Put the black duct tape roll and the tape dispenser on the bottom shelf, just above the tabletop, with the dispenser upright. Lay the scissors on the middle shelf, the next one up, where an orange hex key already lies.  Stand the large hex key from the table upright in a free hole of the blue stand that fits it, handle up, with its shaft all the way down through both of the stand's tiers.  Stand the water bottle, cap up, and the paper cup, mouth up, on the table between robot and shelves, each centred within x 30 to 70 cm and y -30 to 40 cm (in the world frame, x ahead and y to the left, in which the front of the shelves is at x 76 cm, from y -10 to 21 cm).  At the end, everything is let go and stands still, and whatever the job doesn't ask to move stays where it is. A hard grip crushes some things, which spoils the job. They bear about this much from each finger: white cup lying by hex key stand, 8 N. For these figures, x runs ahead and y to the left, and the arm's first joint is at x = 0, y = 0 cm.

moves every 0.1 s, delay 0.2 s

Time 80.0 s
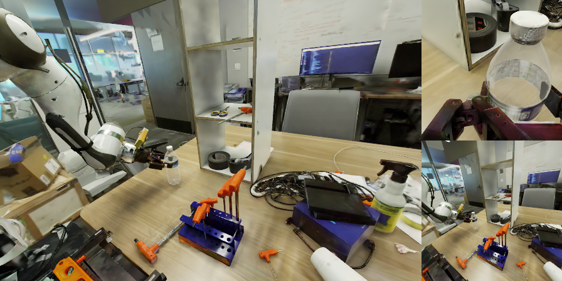C526 R448609426587545520521501402058e392486338

R499500497499499500523
R499500499499499500520
R499499500499499500512
hold
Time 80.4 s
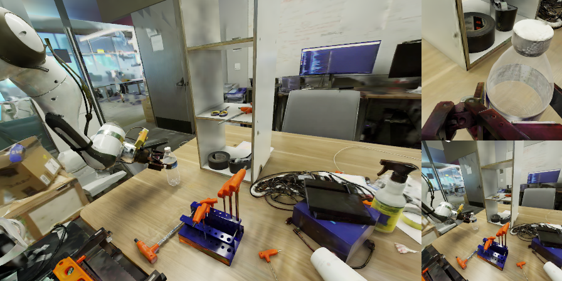C526 R448609425587546519521500402078e392486337

hold
hold
hold
hold
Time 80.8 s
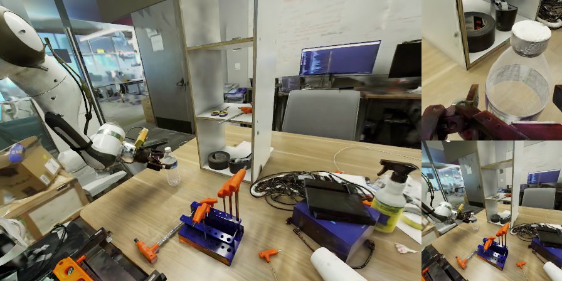C526 R448608425587546519522499402082e392486337

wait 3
R499500500
hold
R495498499
R491496498
R483491496
R477486494
R469477490
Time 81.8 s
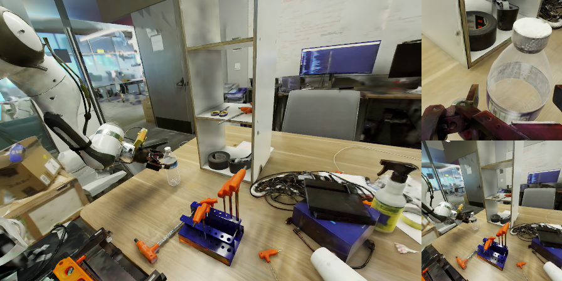C526 R446608425586546520523499403082e391485336

R463470487
R461465482500504501500
R462464478499505502500
R469467473499507506500
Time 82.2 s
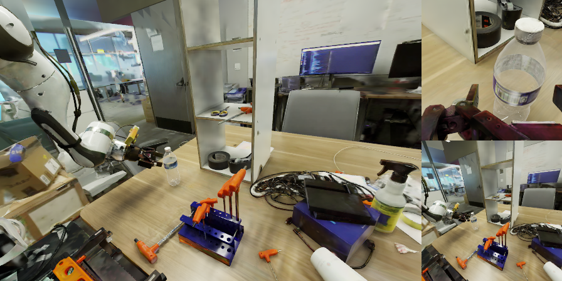C526 R435602424586546523525501403082e389480333

R476471469499508508500
R487479464499510513500
R495485461499512516500
R501496457499513520461
